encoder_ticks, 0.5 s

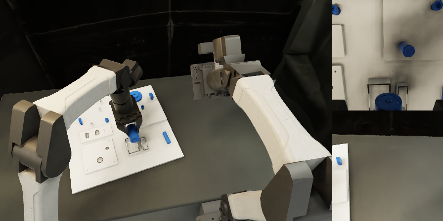R joints 0 73 70 -42 0 0, 331 -252 203, 71 0 -71, 0 -100 0, 74. L joints -34 120 106 -70 -1 -44, 312 2 91, 10 -5 -99, 16 -98 6, 29. Camera -123 -30 716, 63 -12 -77, -18 -98 0
2044,2876,2844,1568,2048,2047,74,1657,3408,3254,1250,2037,1548,29

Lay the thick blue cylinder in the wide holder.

2044,2876,2844,1568,2048,2047,74,1674,3478,3284,1186,2077,1564,0
